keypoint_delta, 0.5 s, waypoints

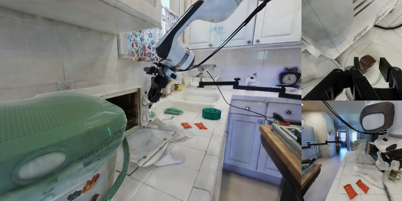R -18 194 728, -50 86 -13, -25 0 97, 39. Camera 287, 0 23 97, 100 2 0

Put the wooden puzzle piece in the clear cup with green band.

R537433471539519512520511494
